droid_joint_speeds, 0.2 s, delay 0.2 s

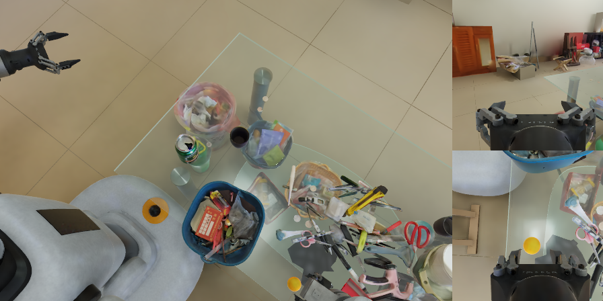R joints -74 -38 -1 99 36 22 -51, 302 -506 73, -1 16 -99, 100 9 1, 54. L joints 87 -59 -84 -111 -26 34 62, 421 446 165, 89 -37 -27, -39 -92 0, 102. Camera 260 -276 1001, 22 18 -96, 63 -78 0

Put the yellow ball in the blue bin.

[-0.10, 0.09, 0.02, 0.01, -0.10, -0.07, 0.11, 0.48, 0.00, 0.00, 0.00, 0.00, 0.00, 0.00, 0.00, 0.00]
